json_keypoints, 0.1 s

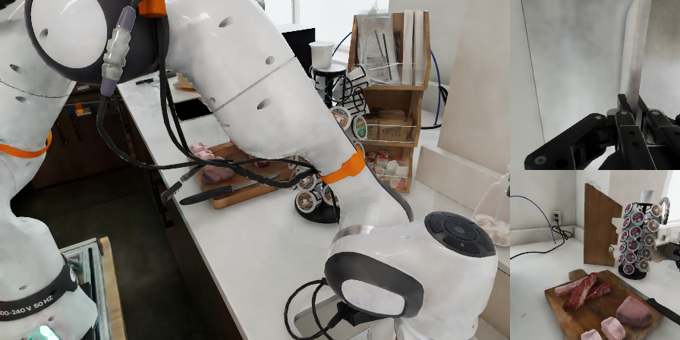R 493 -385 -82, -1 0 -100, 100 -5 -1, 10. Camera 199 -550 512, 34 80 -50, 90 -43 -8
{"arm": {"points": [494.2, -385.7, 38.3, 478.4, -384.7, -81.5, 508.2, -386.0, -81.8]}}

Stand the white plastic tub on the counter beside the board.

{"arm": {"points": [493.4, -384.1, 38.2, 483.1, -384.0, -81.8, 503.3, -384.6, -81.8]}}
